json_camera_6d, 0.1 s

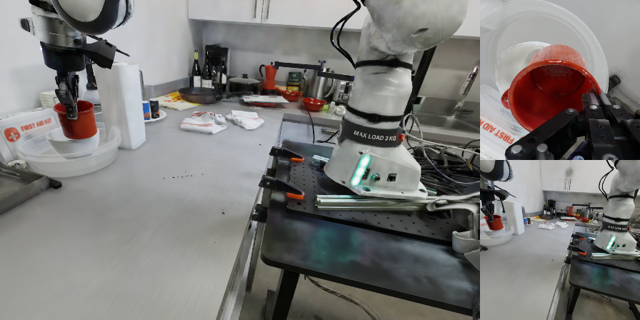R -423 -117 586, -25 81 52, 33 58 -74, 5. Camera 373, 7 -89 -45
{"arm": {"position": [-0.423, -0.117, 0.586], "rotation": [0.910, 0.014, 0.415, 0.331, 0.581, -0.744], "gripper": 0.005}}

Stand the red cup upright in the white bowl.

{"arm": {"position": [-0.444, -0.140, 0.586], "rotation": [0.890, 0.029, 0.455, 0.347, 0.604, -0.718], "gripper": 0.000}}
